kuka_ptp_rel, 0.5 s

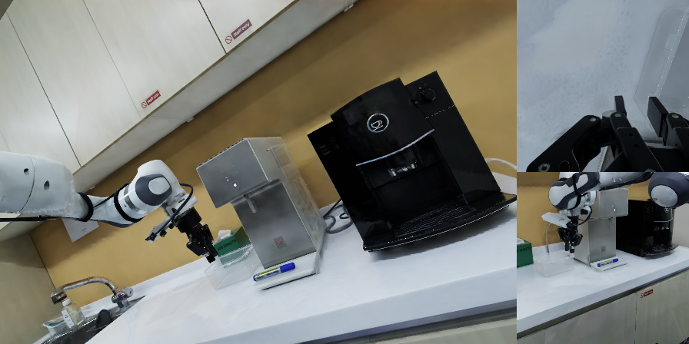R joints 62 44 -57 -87 36 119 78, 693 221 127, 16 -4 -99, 97 20 15, 30. Camera 35 -305 273, 93 36 3, 34 -83 -45

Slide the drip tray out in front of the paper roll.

PTP_REL {A1 9.98, A2 -19.68, A3 -9.99, A4 -28.09, A5 -13.13, A6 21.66, A7 -20.86}
GRIP(30.1)
